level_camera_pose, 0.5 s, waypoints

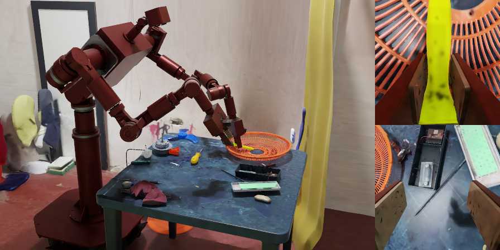R 172 639 1582, 55 83 1, -23 16 -96, 50. L 253 784 1864, 23 97 -8, 24 -14 -96, 17. Camera 830, 0 34 94, 100 0 0
R543660646555583501477516404050 L563696716523597492524486404017

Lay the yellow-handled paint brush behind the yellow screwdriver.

R543660646556583501477516404050 L564679716523597491524486404010
